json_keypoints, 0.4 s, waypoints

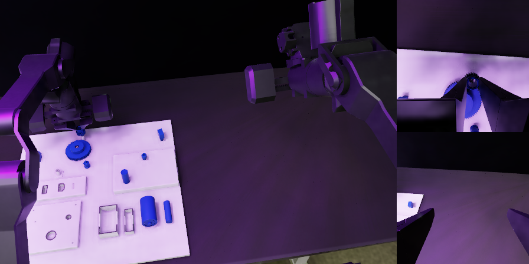R 349 -249 281, 78 2 -63, 2 -100 -1, 85. L 522 184 61, 29 0 -96, 2 -100 0, 11. Camera -121 13 706, 65 -14 -75, -21 -98 0
{"right": {"points": [255.9, -251.0, 356.8, 348.1, -196.3, 281.5, 350.0, -301.6, 280.9]}, "left": {"points": [487.6, 183.8, 175.6, 522.7, 168.5, 60.8, 522.1, 199.8, 60.7]}}

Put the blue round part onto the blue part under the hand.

{"right": {"points": [255.9, -251.0, 356.6, 348.2, -196.3, 281.3, 350.0, -301.7, 280.7]}, "left": {"points": [487.1, 183.3, 164.5, 522.5, 173.9, 49.8, 522.1, 193.9, 49.8]}}
